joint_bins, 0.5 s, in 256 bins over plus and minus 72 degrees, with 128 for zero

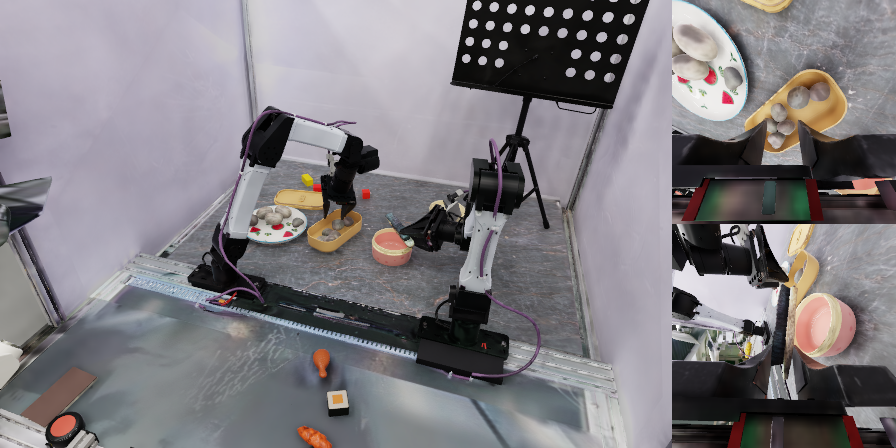R joints 4 92 20 45 -66 42, 245 -119 104, 30 94 -17, 33 -27 -90, 32. L joints -37 116 91 -65 -26 -65, 318 116 74, 26 34 -90, 49 -85 -19, 47. Camera -778 -256 817, 79 26 -56, 32 -95 0

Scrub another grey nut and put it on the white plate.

128 128 128 128 128 128 0 129 129 116 139 128 129 144
